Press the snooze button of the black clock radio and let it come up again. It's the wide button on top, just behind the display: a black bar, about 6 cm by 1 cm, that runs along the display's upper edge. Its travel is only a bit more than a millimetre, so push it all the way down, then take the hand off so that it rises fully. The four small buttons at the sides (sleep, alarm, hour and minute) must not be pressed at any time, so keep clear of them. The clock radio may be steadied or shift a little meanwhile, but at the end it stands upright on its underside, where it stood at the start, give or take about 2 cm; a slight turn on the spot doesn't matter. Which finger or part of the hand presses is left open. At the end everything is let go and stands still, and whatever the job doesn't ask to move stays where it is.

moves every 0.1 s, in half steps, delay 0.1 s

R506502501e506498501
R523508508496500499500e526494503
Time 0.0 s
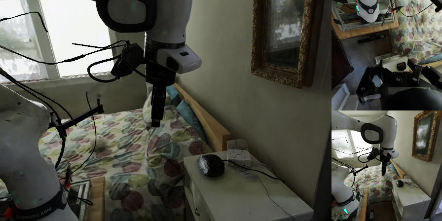C519 R492552381483594529503471596084e385470351

R551520520492500499500e553486508
R583534534486500497500e591480515
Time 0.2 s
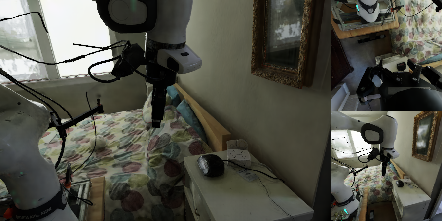C519 R493553381483594529503471596084e386469351

R614550552482500499500e629478526
R637570571476500498500e663480541
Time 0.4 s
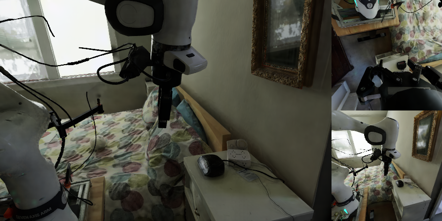C519 R498555383485595527502473596084e391468352

R654592592474498497500e689490558
R662614614472496497500e704504575
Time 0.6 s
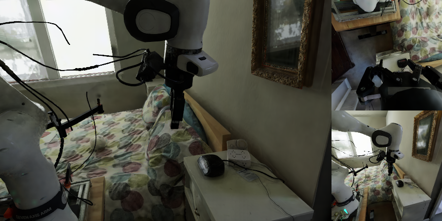C519 R507559389487596523501477597084e400467354

R660636634472494495500e711524592
R653654651473494493500e708546608
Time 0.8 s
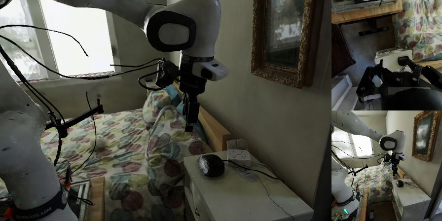C519 R517567397488598517500483599084e413467359

R638670664478492490500e696568618
R618680671480490488500e676586627
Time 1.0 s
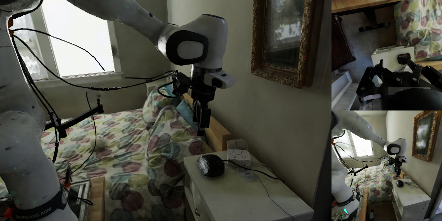C519 R527579409490599511497489599084e427469366

R597682667482490488500e653598630
R575678654484490489500e627606626
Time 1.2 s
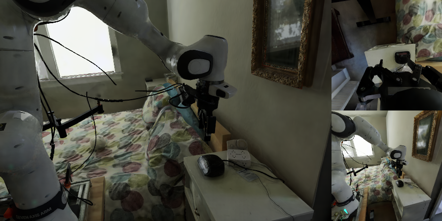C519 R534592423493600507494493600084e439475375

R557664639488492490500e601606615
R541644620490492490500e577598598
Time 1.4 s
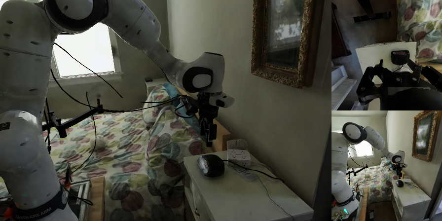C519 R538606435495600504490496599084e448482384

R529614593494494491500e555582575
R523576561495496493500e535558551
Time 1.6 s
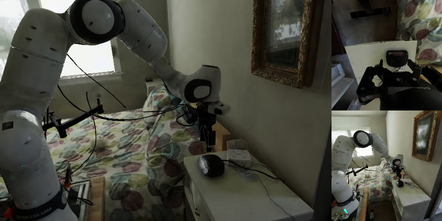C519 R539617444497600502488498599084e454488391

R520538532497500495500e519534528
R519510510
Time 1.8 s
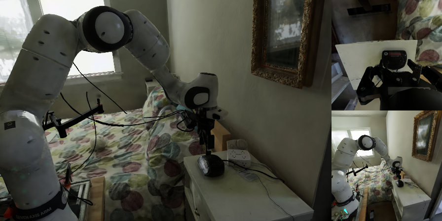C519 R540624449498600501486499599084e457493395

R516496499
R511494496
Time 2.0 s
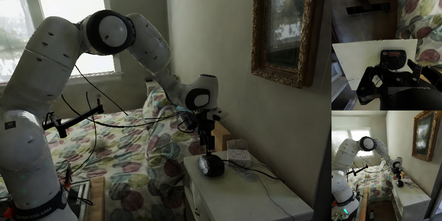C519 R541625451499600501486499599084e458495396

R507496495
R505498495
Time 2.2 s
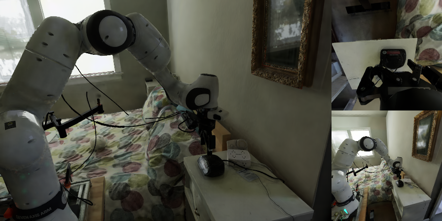C519 R542624451499600501486499599084e458495396

R503500494
R501500496
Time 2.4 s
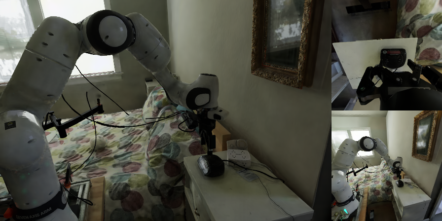C519 R542624451500600501487499599084e458495396

hold
hold
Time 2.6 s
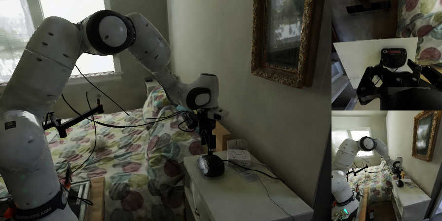C519 R542624450500600500487500599084e458495396

hold
hold
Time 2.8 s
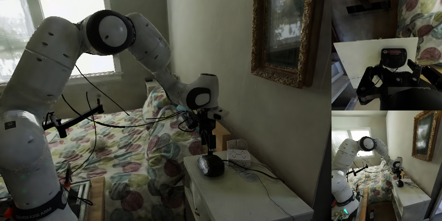C519 R542624450500600500487500599084e458495396

R502510502498500500460
R503520507498500500460
